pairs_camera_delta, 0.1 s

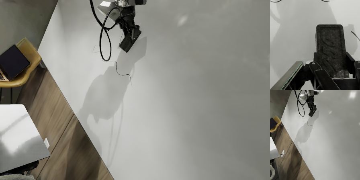R -28 -263 669, 6 53 84, -61 -65 45, 49. Camera 537, 55 -80 -24

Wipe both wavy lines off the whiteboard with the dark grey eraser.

position x=-18 y=-27 z=+32 rotation rx=+0.1 ry=+0.8 rz=+1.9 grip=-40
